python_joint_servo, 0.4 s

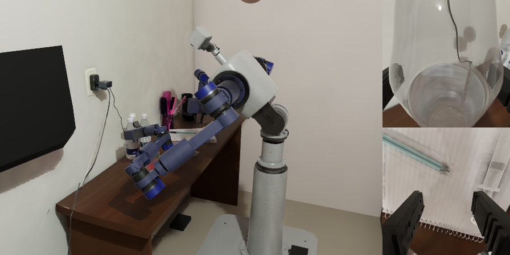R joints -28 50 80 -132 52 123 88, 485 -381 108, 11 0 -99, -74 -67 -8, 36. L joints -5 58 -3 -114 16 54 -79, 656 122 187, 81 -48 -34, -50 -86 1, 65. Base. Camera -253 1620 847, 34 -87 -34, -93 -37 0
right.servo_j([-0.491, 0.867, 1.388, -2.312, 0.903, 2.151, 1.536])
right.gripper.move(0.036)
left.servo_j([-0.094, 1.015, -0.056, -1.998, 0.282, 0.937, -1.372])
left.gripper.move(0.065)
base.move(0.000, 0.000, 0.000)

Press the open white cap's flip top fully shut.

right.servo_j([-0.250, 0.965, 1.142, -2.314, 0.860, 2.145, 1.479])
right.gripper.move(0.000)
left.servo_j([-0.212, 0.955, -0.069, -2.069, 0.106, 0.866, -1.289])
left.gripper.move(0.024)
